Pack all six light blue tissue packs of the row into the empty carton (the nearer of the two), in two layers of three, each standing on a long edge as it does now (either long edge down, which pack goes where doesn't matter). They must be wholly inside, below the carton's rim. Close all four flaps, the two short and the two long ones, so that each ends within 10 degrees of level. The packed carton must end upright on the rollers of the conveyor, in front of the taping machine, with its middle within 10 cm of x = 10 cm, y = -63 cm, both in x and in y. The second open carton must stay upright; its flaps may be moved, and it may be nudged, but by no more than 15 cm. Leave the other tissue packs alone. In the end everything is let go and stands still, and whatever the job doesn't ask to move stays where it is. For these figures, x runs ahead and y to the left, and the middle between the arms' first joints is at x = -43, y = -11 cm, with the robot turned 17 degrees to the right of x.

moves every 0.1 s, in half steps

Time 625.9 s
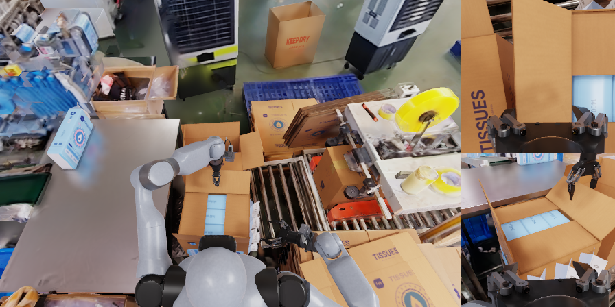C555 R534796349426554539547500588089e618739236 L479806420500600501495501400089e428688358

L500472401
L496490400
L495510382
L495518369e473458465
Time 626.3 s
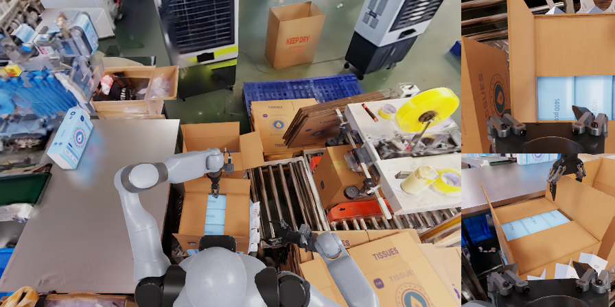C555 R534796349426555539547500588089e618739236 L479805400501600501496501400089e419681352

L495534382e494464475
L487544407
L489556431
L493562442e521506509
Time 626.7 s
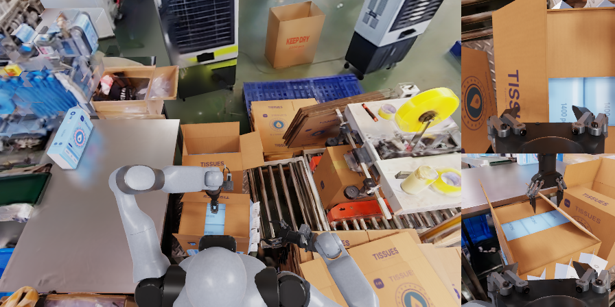C555 R534796349426555539547500588089e618739236 L478813384501600501495501400089e418678350

L496542465e527498506
L490516484
L496502499
hold
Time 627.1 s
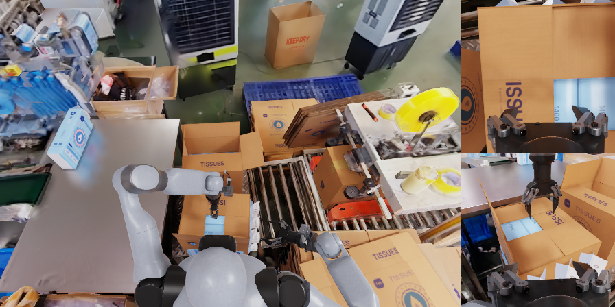C555 R534796349426555539547500588089e618739236 L478816381500600500495500400089e420678350

hold
hold
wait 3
L495498493
L490494486
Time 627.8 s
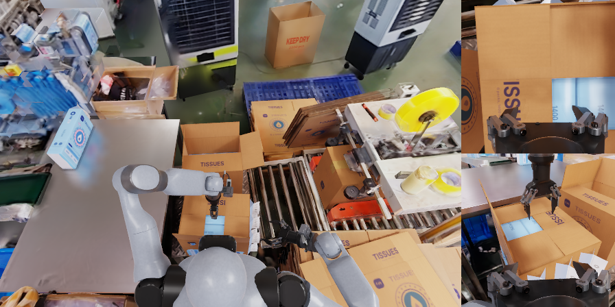C555 R534796349426555539547500588089e618739236 L477816380500600500494500400089e420676349

L473464479e505446458
L457434477e501420433
L439404476
L432392467
